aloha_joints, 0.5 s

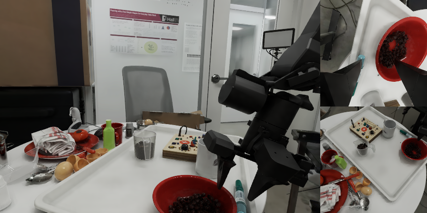R joints 22 101 34 -3 0 -90, 282 113 81, 32 13 -94, 87 35 34, 62. Camera 286 486 305, 39 -90 -18, -91 -40 2
[0.385, 1.761, 0.593, -0.053, -0.002, -1.567, 0.72]

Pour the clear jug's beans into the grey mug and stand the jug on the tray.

[0.312, 1.620, 0.524, 0.062, 0.026, -0.997, 0.70]
